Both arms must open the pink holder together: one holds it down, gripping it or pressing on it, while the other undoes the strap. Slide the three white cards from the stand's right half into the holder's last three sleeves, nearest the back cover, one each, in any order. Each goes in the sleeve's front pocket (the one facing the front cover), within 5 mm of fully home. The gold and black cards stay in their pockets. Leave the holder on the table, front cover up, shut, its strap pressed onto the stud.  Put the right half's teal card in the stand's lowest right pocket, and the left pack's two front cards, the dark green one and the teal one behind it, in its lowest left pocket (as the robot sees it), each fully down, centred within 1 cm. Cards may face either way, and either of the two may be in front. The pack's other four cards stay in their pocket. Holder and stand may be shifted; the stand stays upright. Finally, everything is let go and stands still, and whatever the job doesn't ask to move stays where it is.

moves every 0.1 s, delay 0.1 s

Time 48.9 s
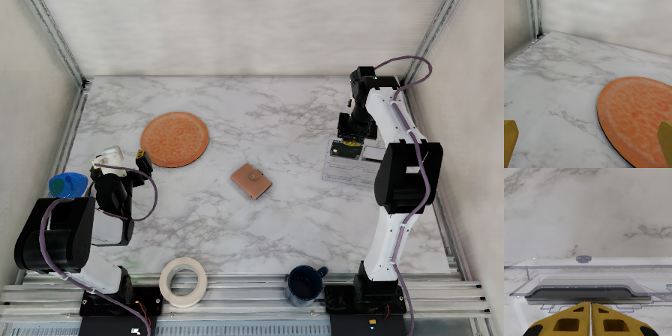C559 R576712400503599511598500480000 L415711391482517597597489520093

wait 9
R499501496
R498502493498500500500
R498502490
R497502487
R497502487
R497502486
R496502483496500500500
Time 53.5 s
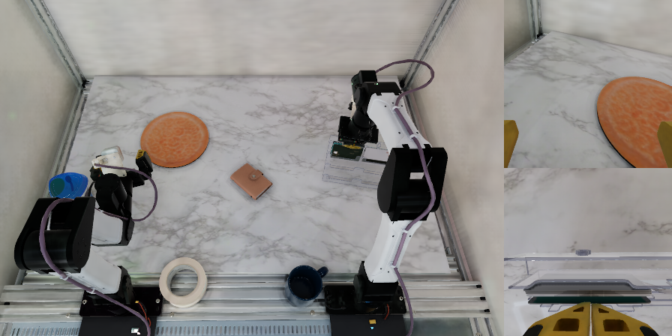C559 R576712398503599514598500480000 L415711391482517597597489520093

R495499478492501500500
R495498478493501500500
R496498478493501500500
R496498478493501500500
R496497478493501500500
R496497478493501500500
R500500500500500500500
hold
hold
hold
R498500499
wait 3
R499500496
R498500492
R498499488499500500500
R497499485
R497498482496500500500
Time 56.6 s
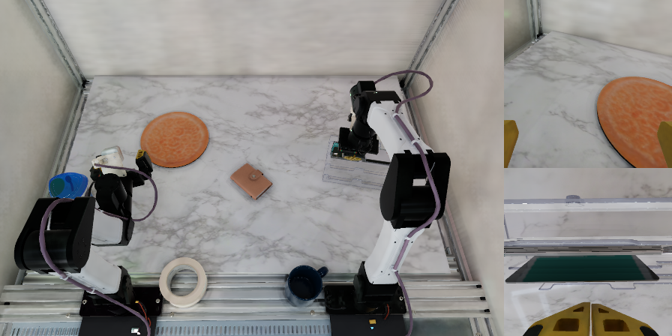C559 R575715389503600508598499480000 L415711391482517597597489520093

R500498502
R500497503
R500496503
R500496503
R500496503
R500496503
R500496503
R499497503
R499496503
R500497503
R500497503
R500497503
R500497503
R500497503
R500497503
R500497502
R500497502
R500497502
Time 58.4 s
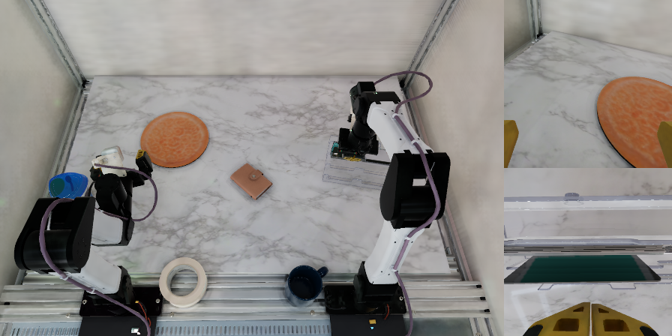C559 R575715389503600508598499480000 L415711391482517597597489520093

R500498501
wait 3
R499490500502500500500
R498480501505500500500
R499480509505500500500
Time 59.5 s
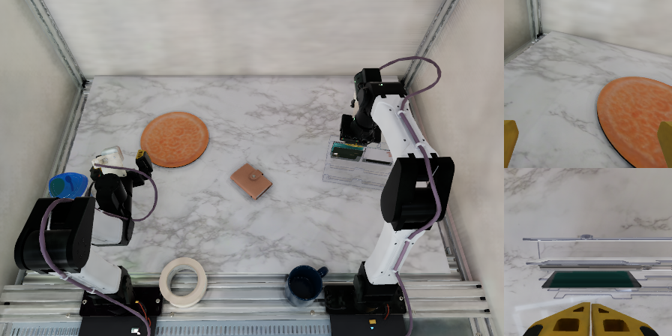C559 R575706396502598520598502481000 L415711391482517597597489520093

R501518502491500500500
R501516501492500500500
R501514502493500500500
R501513502494500500500
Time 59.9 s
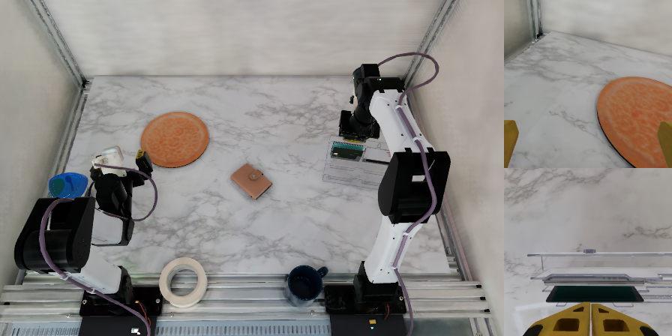C559 R575706399502598519598501481000 L415711391482517597597489520093

R501514501493500500500
R501515498493500500500
R501515496493500500500
R501515494493500500500
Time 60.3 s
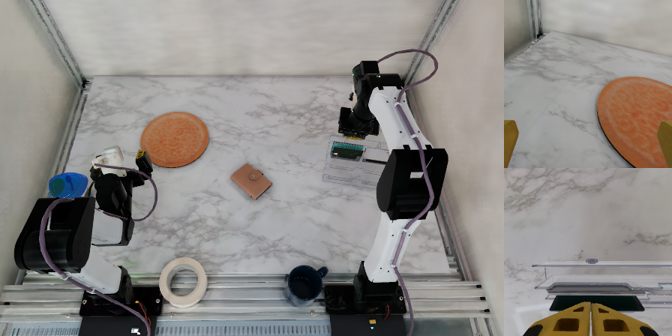C559 R575706401502598519598501481000 L415711391482517597597489520093

R502514494493500500500
R502514494493500500500
R501514494493500500500
R502513495494500500500
R501508496496500500500
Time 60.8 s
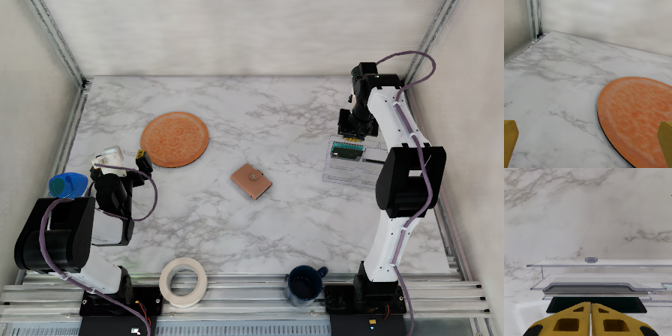C559 R575709401502599515598501480000 L415711391482517597597489520093

R501502498
hold
hold
hold
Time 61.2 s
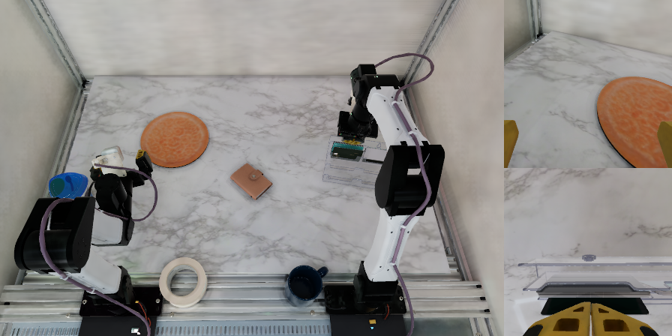C559 R575710400502599513598500480000 L415711391482517597597489520093

hold
R501503501
R501506502
R501506502499500500500
R501508503
R501510504498499500500
R500506504
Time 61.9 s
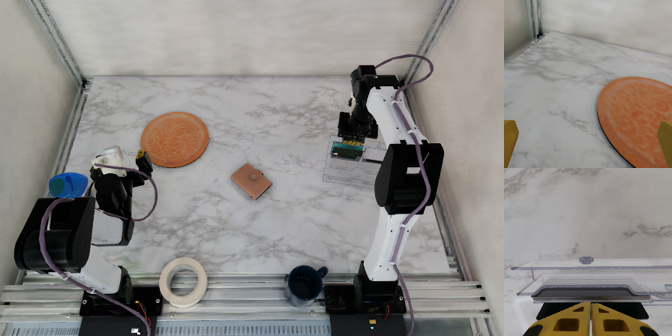C559 R576711400502599511598500480000 L415711391482517597597489520093

R500503503
R500502501
hold
R500502501
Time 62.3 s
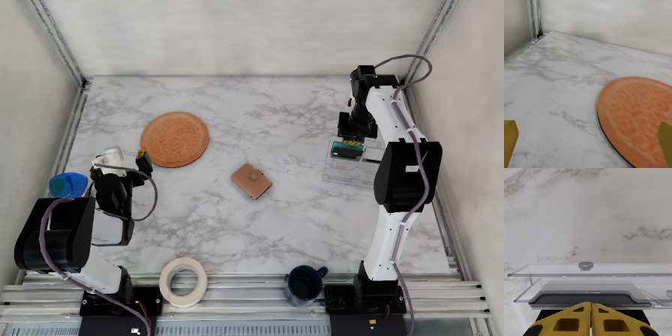C559 R576712401503599510598500481000 L415711391482517597597489520093

R500502501
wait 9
R500499499501500500500
R499497498
R499499497
R499502496499500500500
R499502496
R499502496
R499502496
R499502496
R499502496
R499502496
R499502496
R499502496
R499495496501500500500
R499489496502501500500
R498489496
R498490496
R498490497
R498490498
R498490498
R498490498
R499490498
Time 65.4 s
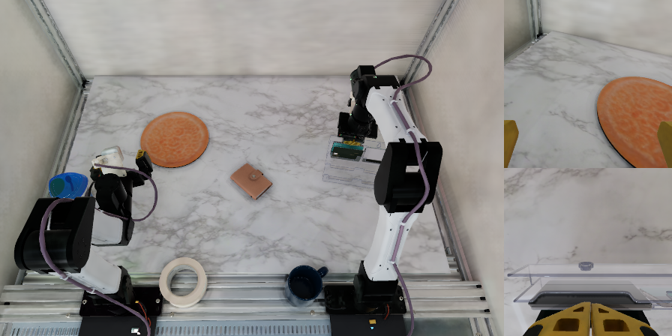C559 R576712401502599511598500481000 L415711391482517597597489520093

R499490498
R500490499
R500492499
R500494499
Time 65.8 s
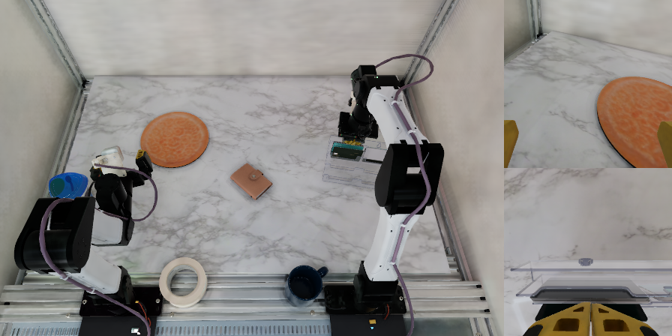C559 R576711400502599512598500481000 L415711391482517597597489520093

R500498499
hold
R500503500
R500506500498500500500
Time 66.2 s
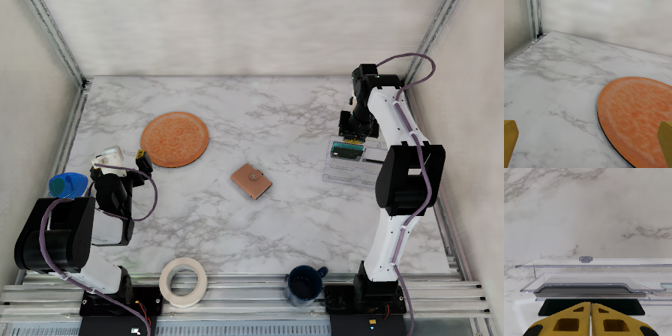C559 R576710400502599513598500480000 L415711391482517597597489520093

R500506500
R500509500497499500500
R500512500496499500500
R500512500496499500500
R500512500497499500500
R500512501497499500500
R500512501497499500500
R500512501497499500500
R500512501497499500500
R500512501497499499500
R500511501497499500500
R500508501
R500503501
hold
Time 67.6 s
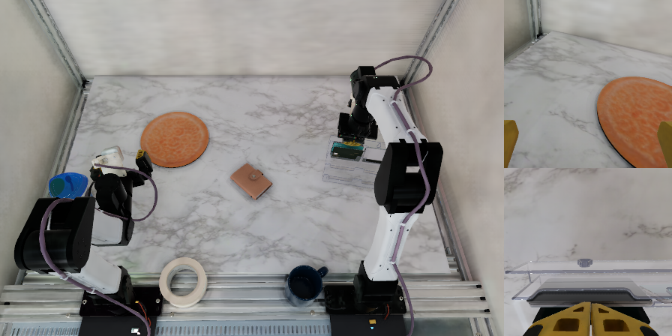C559 R576712400503599510598500480000 L415711391482517597597489520093

hold
R500501497
R499502493499500500500
R498502489
R498502485498500500500
R498501481497500500500
R497500477495500499500
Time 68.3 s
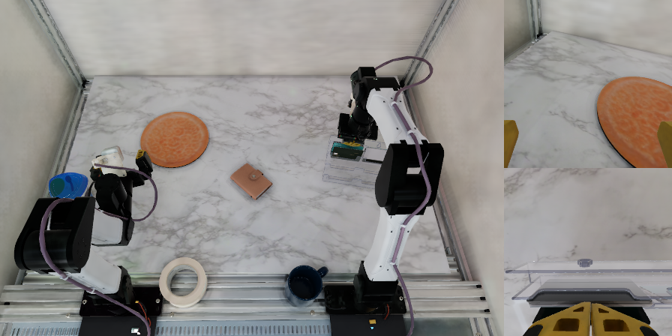C559 R576712400502599512598500480000 L415711391482517597597489520093

R496500474494500499500
R496500472493500500500
R495499473493500500500
R495498473493500500500
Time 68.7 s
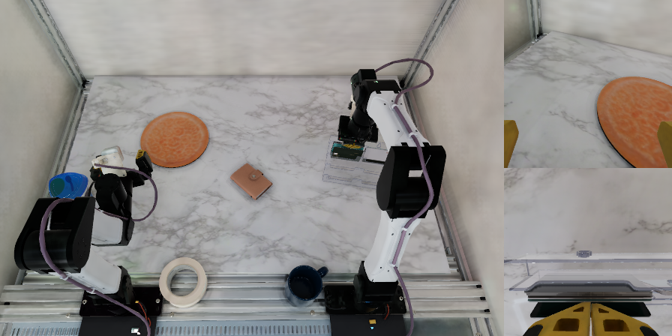C559 R576712398502599512598500480000 L415711391482517597597489520093

R495498472493500500500
R495498471492500500500
R495498473493500500500
R496498476493500500500
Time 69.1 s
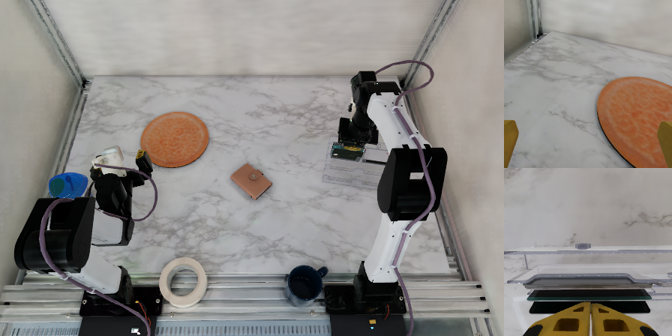C559 R575712396502599511598500480000 L415711391482517597597489520093

R496498476493500499500
R496498477493500499500
R500500500500500500500
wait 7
R500500496
R499500492
R499500492
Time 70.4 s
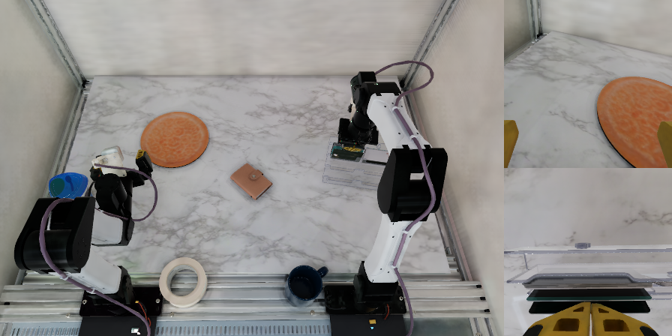C559 R575712396503599511598500481000 L415711391482517597597489520093

R499499489498500500500
R498499486
R498498485497500500500
R497498482497500500500
